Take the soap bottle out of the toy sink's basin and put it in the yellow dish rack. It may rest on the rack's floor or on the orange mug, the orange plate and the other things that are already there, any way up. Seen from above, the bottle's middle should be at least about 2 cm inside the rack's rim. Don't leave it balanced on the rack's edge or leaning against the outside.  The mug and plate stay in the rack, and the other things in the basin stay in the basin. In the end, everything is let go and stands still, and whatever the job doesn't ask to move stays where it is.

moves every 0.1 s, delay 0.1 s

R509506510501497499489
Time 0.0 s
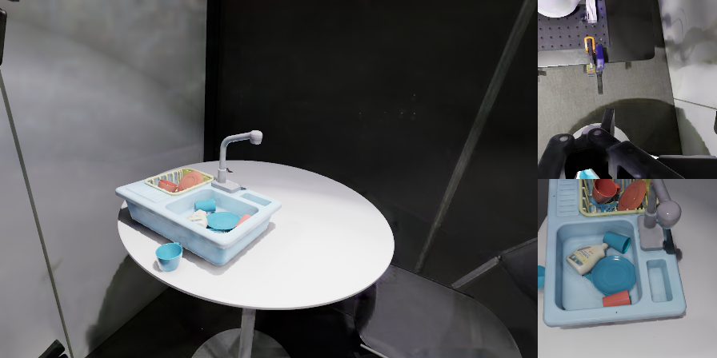C523 R403518339470595489422482560088e382452235

R519512520502493498489
R528518529503490497491
R527517526501491497500
R529517528501490497500
R531516531502489496500
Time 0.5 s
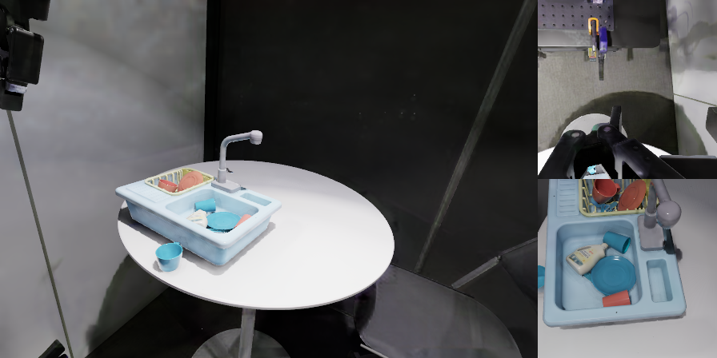C523 R408523345473596490417482554077e384450240

R534516534502488496500
R528512528502490497500
R529513529502490497500
R531515531502489496500
R534517534502488496500
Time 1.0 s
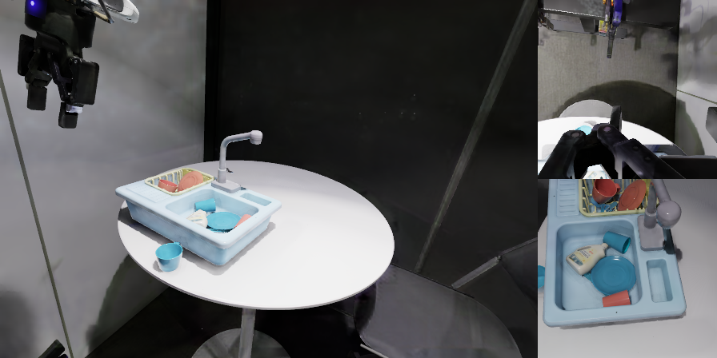C523 R418530355478597491411484543077e389447250

R528514529502490496500
R529516530502489497500
R530517531502489496500
R533519533502488496500
R528515528502490496500
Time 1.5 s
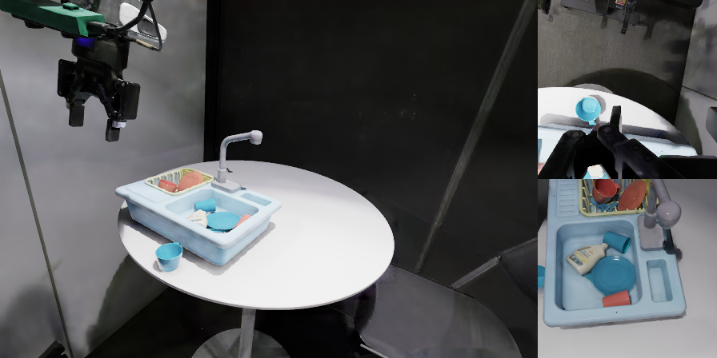C523 R427538365483598492406486531077e394446261

R529517529502489496500
R530519531502489496500
R533521533502488496500
R528518528502490496500
R529520529502490496500
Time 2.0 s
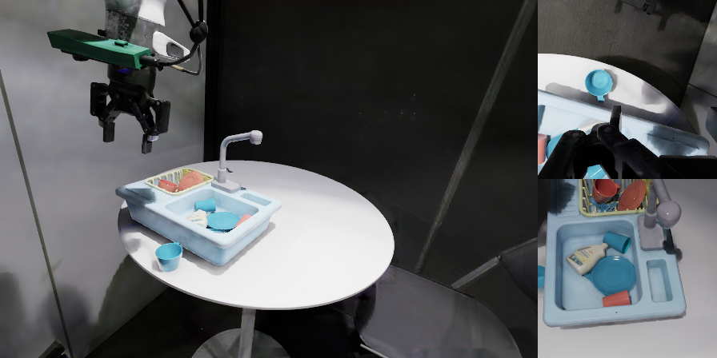C523 R436546374488599494402490519077e399447271

R530522530502489496500
R532524532503488496500
R528520527502490496500
R528522527502489496500
R529524528502489496500
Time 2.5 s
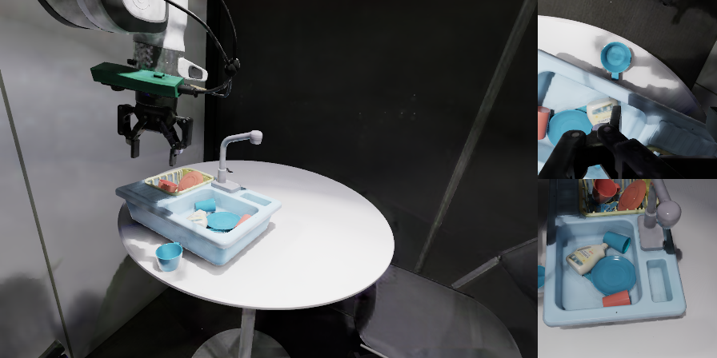C523 R444555383492600496401493507077e404449281

R531527530503488495500
R527523526502490496500
R527526525502491496500
R528528526502491496500
R529530526502491496500
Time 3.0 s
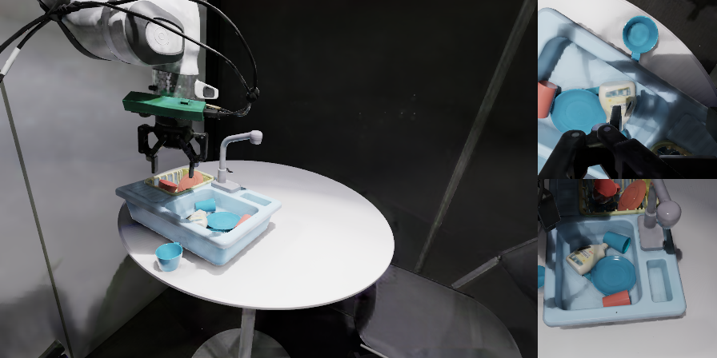C523 R452565391497600498400497495077e409453291

R526526523502493497500
R524525520501495498500
R521522517500497498500
R519519515
R517516514
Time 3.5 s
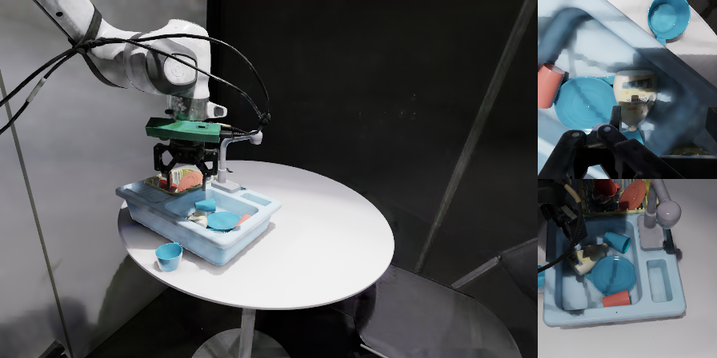C523 R457576397499600499401499490077e414457299

R516513512
R515510511
R514508509
R514507509
R513507508
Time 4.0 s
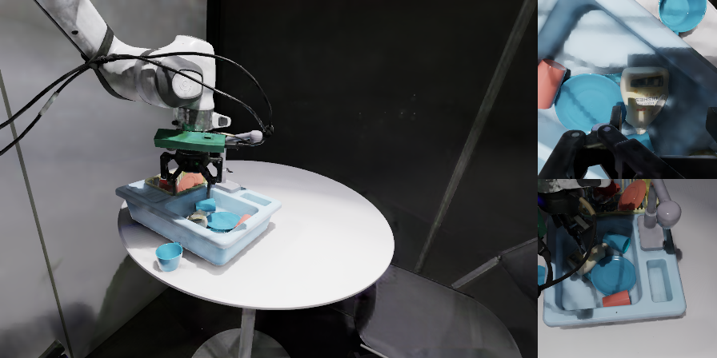C523 R459581400499600499401499490077e416460303

R513507508
R512505507
R512503506
R511500505
R510499504
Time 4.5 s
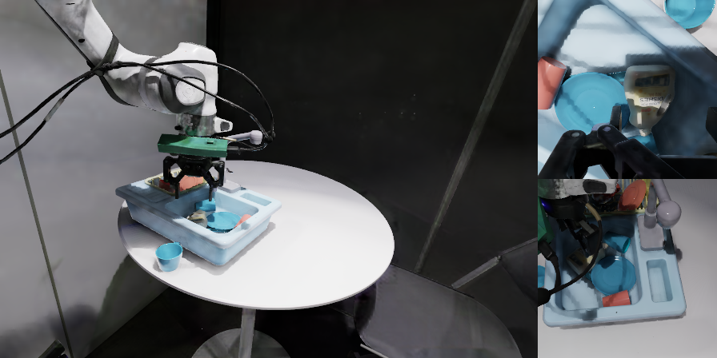C523 R460584401499600499401499490077e417462305

R510498504
R509498504
R508499503
R505500502
R502501502
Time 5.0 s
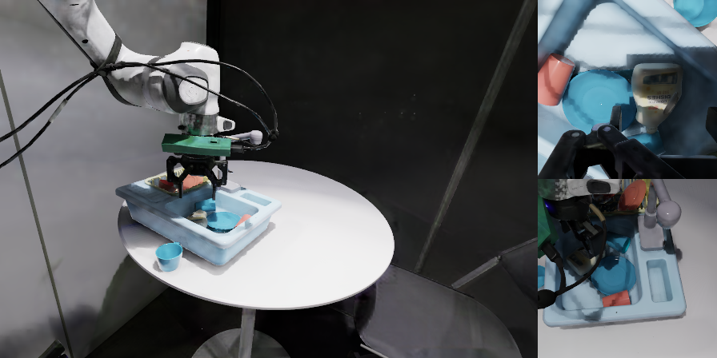C523 R463583402500600499401500489077e417462306

hold
hold
hold
R498499500
hold
hold
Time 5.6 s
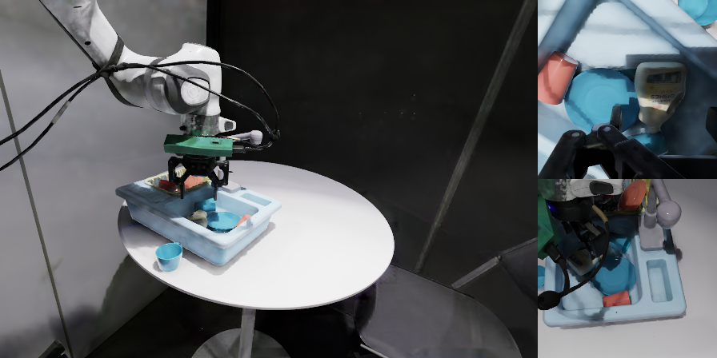C523 R463583402500600499401500488077e418463306

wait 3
R498511498
R496522496
R495531496500501500500
R495535495
R496532496
R498521497
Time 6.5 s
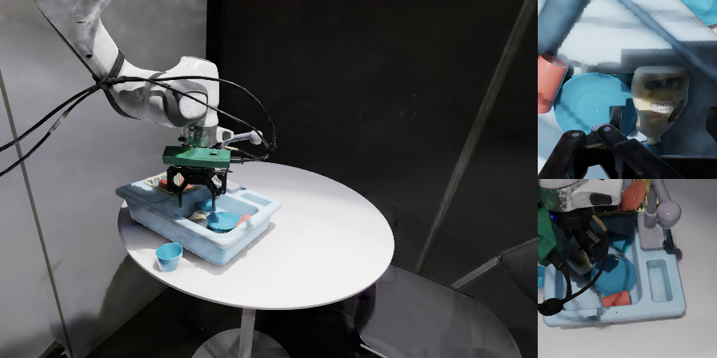C523 R462591402500600500401500488077e419465308

R498516497500502500500
R498512497
R498512497
R498512497
R498513497
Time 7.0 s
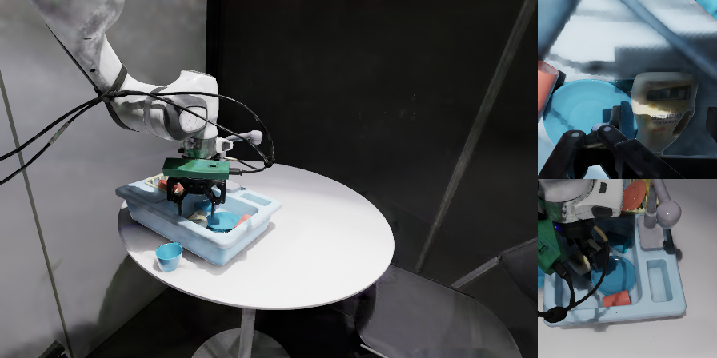C523 R462596402500600500401500488077e420467311

R498513497
R498513497
R498510497
R498507497
R498504497
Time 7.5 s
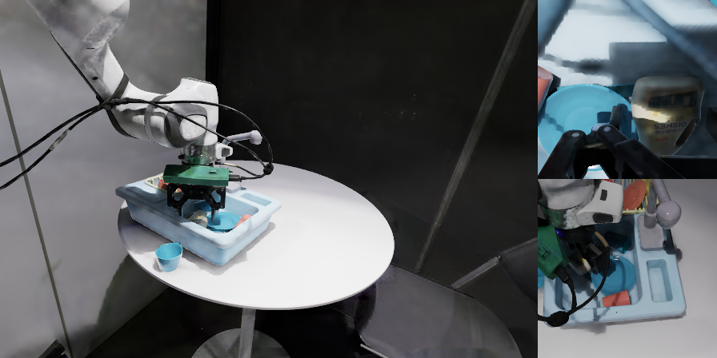C523 R462600402500600500401500488077e421468312

R498502497
R498502497
R498501498
R498500498
hold
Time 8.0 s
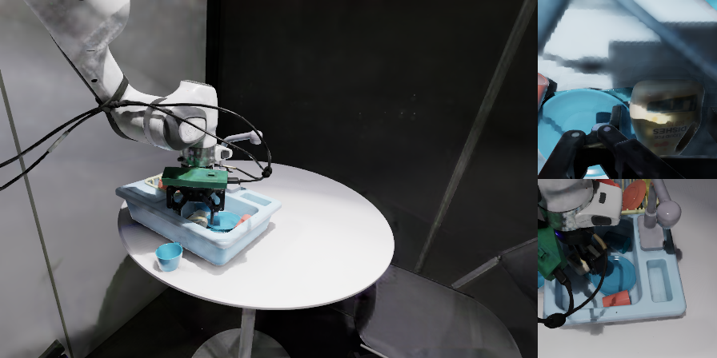C523 R462601401500600500401500489077e421469312

hold
hold
R500498500
R500498500
R500498500
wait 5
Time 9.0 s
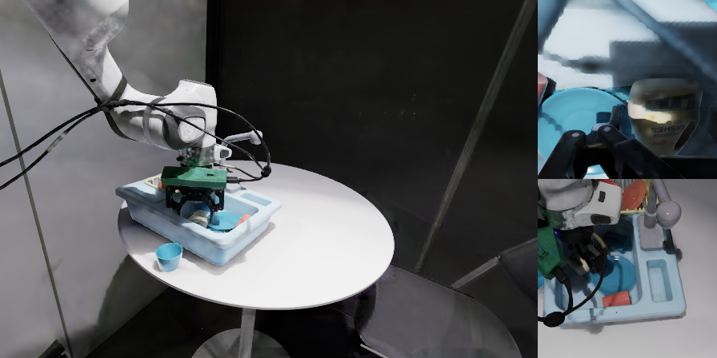C523 R461601402500600500401500489077e421468312

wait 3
R500500499500500500460
R500500499500500500460
R500500499500500500460
R500500499500500500460
R500500500500500500460
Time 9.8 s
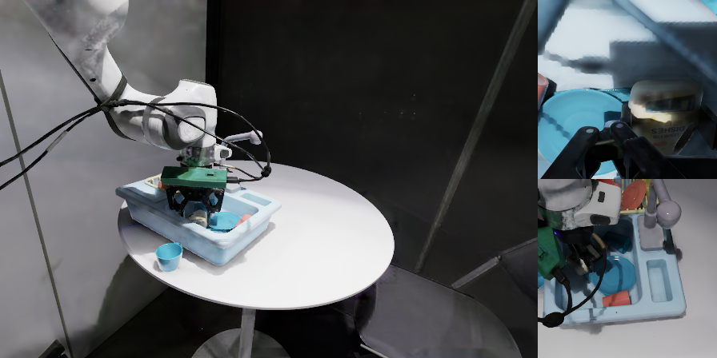C523 R461601401500600500401500490061e420468312

R500500500500500500460
R500500500500500500460
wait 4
R500495500
R500490500
R499469501
R497449502
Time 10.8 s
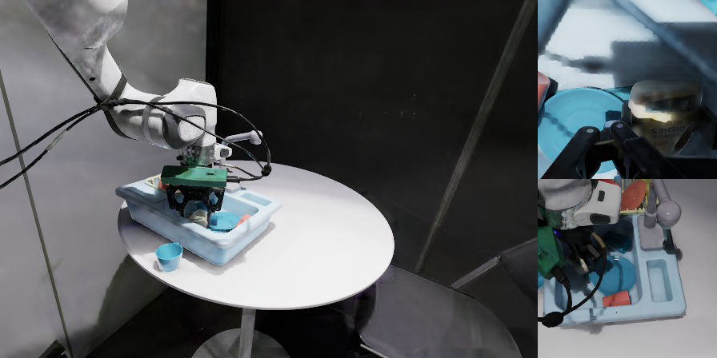C523 R462599401500600500401500490061e420467311

R492435509501503500490
R487428517502507500490
R488448515502506501490
R492471510501504501490
R496492505
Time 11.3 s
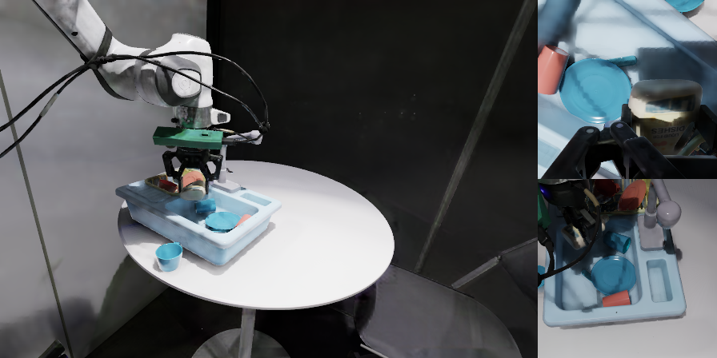C523 R459578405502600503400502494061e415461304

R500503503
R500505503
R500505503
R500504504
R500502505
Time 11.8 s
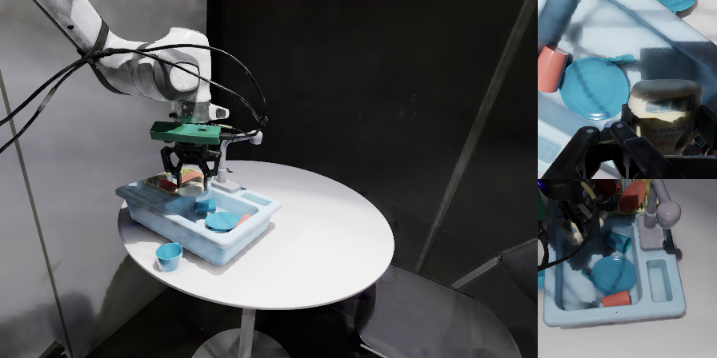C523 R458577405502600503400502495061e415460303

R501500505
R500499505
R500499503
hold
hold
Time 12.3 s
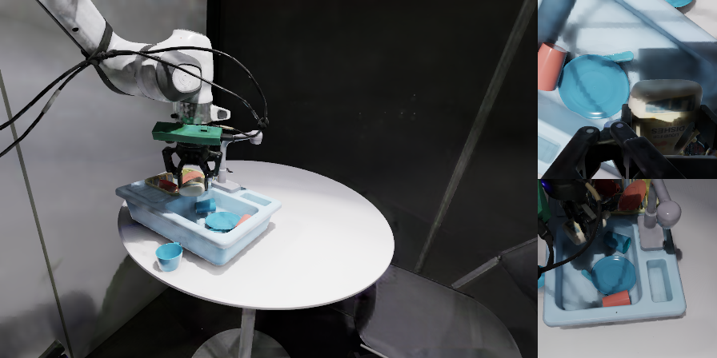C523 R459578406501600502400501496061e415461305

hold
hold
R492498512502503500490
R484495525503506500490
R481495530504508500490
R477496537505510499490
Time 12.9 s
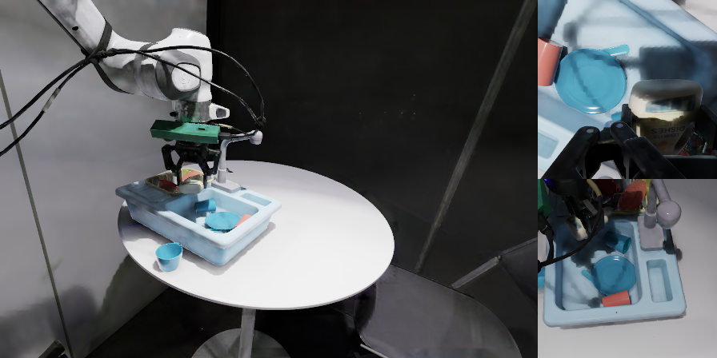C523 R457577409500600504400500499061e415462305

R475498540505511499490
R478499538505510499490
R478502541506511499490
R479505544506511498490
R482507540506510498490
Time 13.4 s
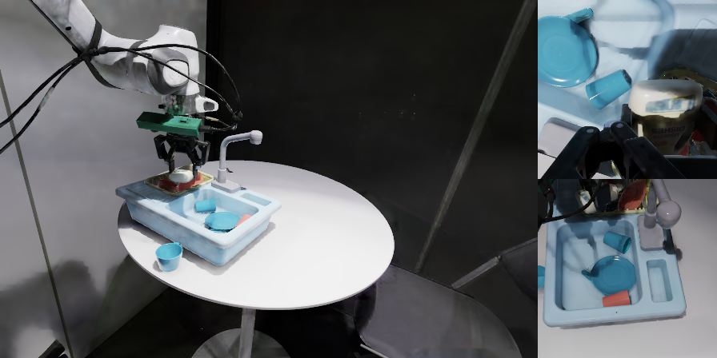C523 R447575421500600509401499511061e413464310

R485514535506510498490
R490519529505509498490
R494521523505508497490
R497520520504507497490
R498516516504506497490
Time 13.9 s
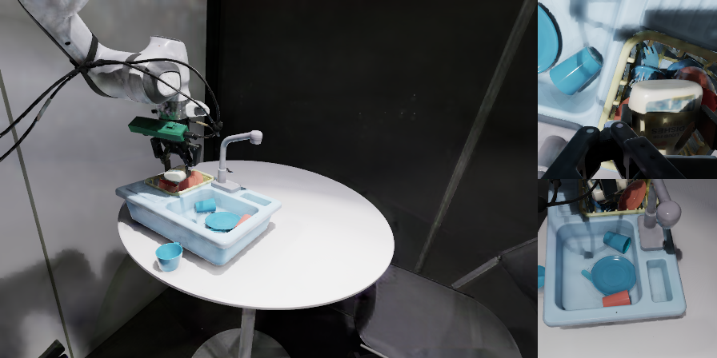C523 R441581431501599514403498522061e412469315

R500512512503504497490
R501510509503502497490
R503509506502501496490
R503508505502501496490
R502509504502501497490
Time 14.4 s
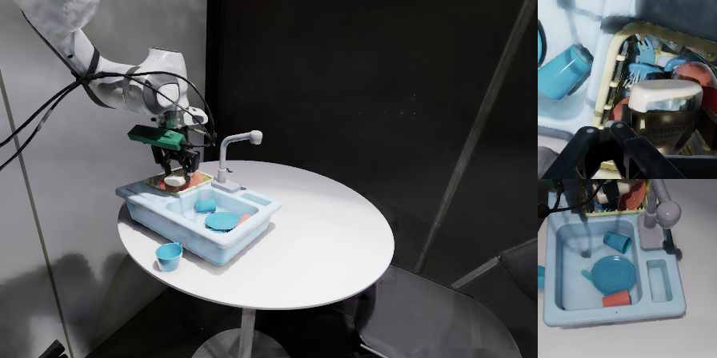C523 R440585434501599515404497526061e412472318

R502509504502500497490
R502507504501500497490
R502504504501500497490
R502502504502500497490
R502500504502500497490
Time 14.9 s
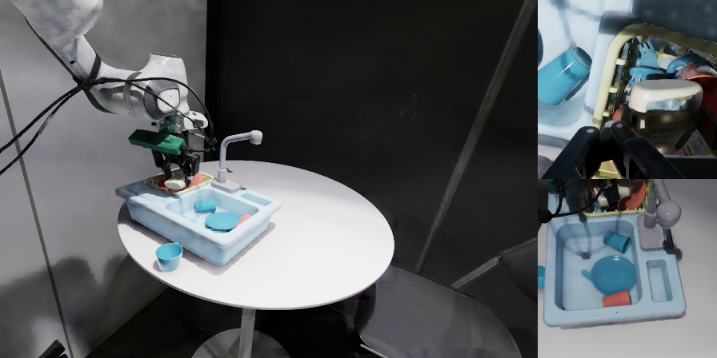C523 R440588434501599515404497527061e412473319

R502500504502500497490
R501501502501500497490
hold
hold
hold
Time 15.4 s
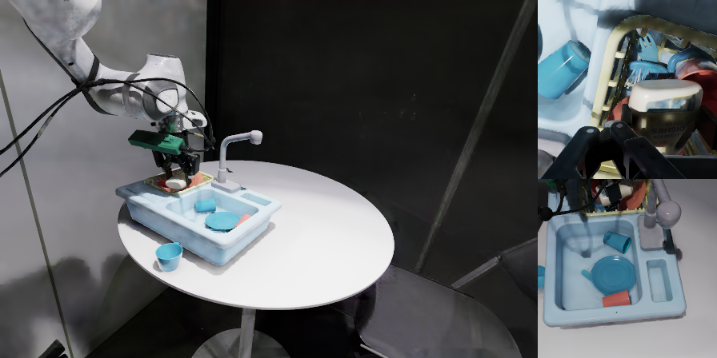C523 R440588435504599517404499526061e412473320

R501500498
R501500498
R500500498
R500500498
R500500498
hold
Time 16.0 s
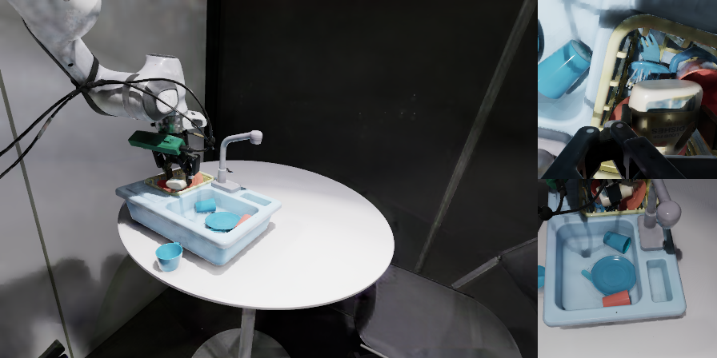C523 R441588435504599517404500527061e411473320

hold
hold
hold
hold
hold
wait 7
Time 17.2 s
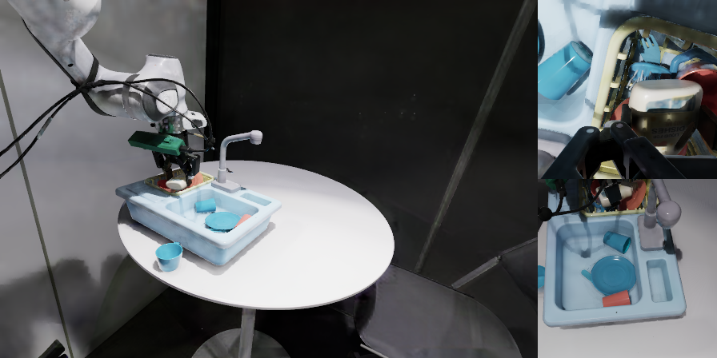C523 R441588435504599517404500527061e411473320

R499500500500500500514
R499500500500500500512
R499500500500500500512
R499500500500500500505
hold
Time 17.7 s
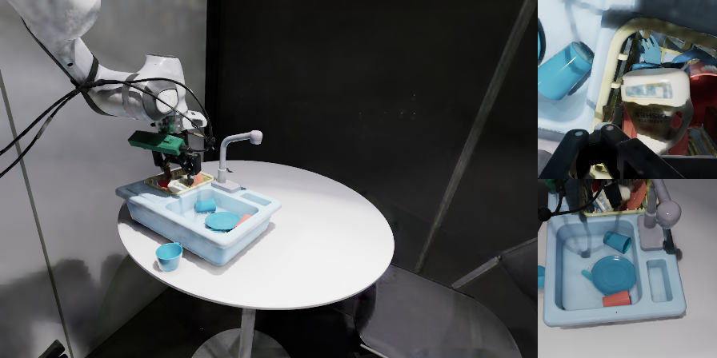C523 R441588435504599517404500527073e411473319

hold
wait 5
R499477496
R498453492
R496433488
R495421482
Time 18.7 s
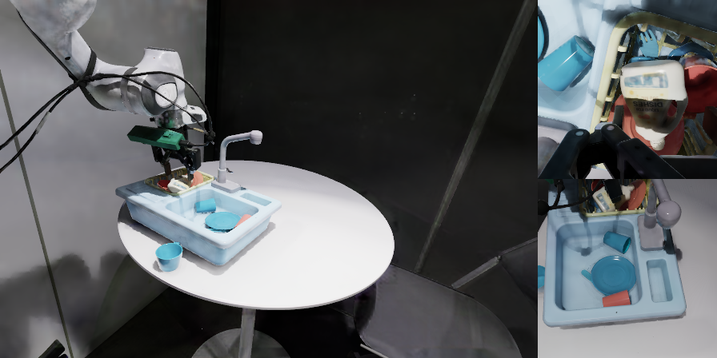C523 R441582435505598518404500526072e411470317

R496441482
R497467485
R498491489
R499505493
R500509496
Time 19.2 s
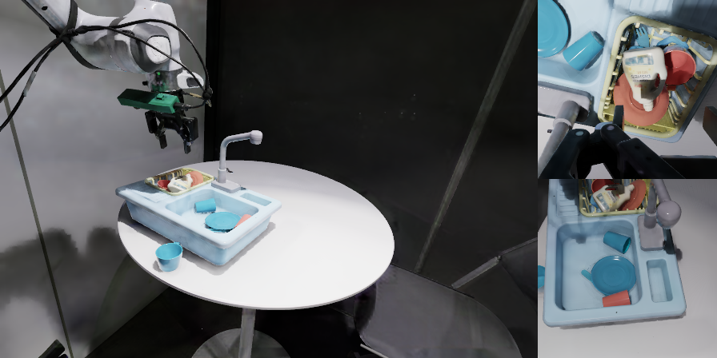C523 R439563432505598519404500527072e408462308

R501506499
R501503501
R501501502
R501500503
R500500504
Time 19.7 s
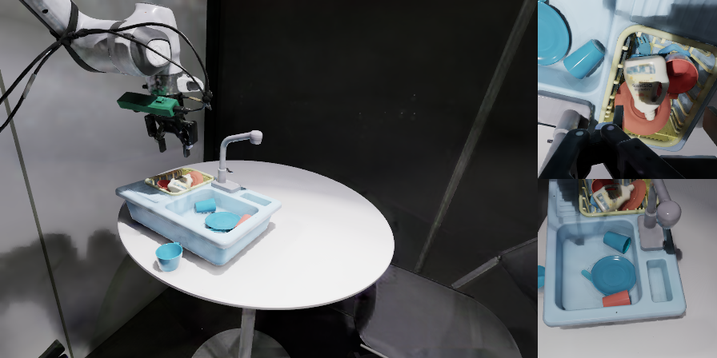C523 R440565430505598517404500527072e408462309

R500499504
R500499504
R500500503
hold
hold
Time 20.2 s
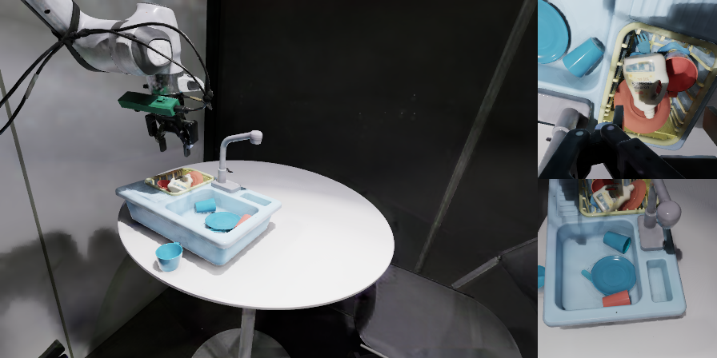C523 R440565431505599517404500527072e409463309

hold
hold
hold
hold
hold
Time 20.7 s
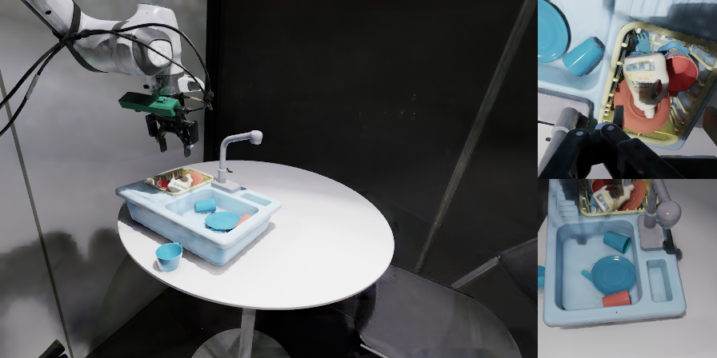C523 R440565431505599517404500527072e409463309

hold
hold
hold
hold
hold
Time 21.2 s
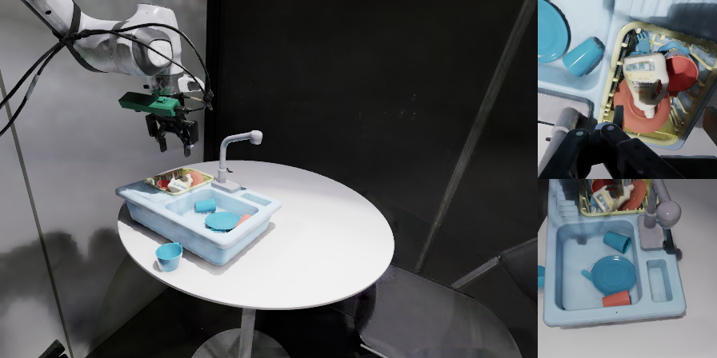C523 R440565431505599517404500527072e409463309

hold
hold
hold
hold
hold
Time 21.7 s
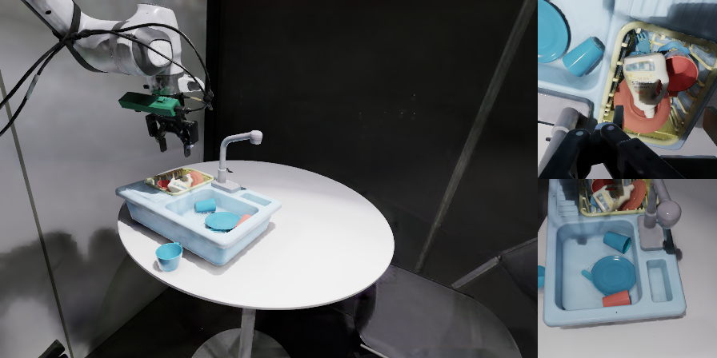C523 R440565431505599517404500527072e409463309

done
